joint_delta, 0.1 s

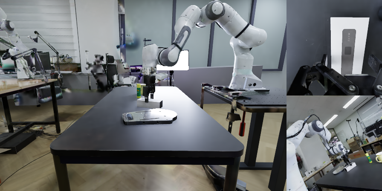R joints 6 49 8 -94 -11 143 42, 655 152 39, -1 0 -100, 39 92 0, 84. Camera 670 1098 289, 3 -97 -22, -100 -3 -1

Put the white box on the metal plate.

R501513499506497506497500
